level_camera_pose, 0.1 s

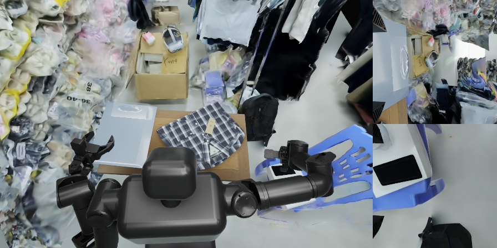R 578 1263 455, 17 97 16, 12 -18 98, 94. L -398 947 484, 22 28 93, 97 -2 -23, 94. Camera 1132, 0 87 49, 100 0 0
R645816364517597516512482598094 L400737371522528593597498477094

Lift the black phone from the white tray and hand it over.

R648824361525596508502491600094
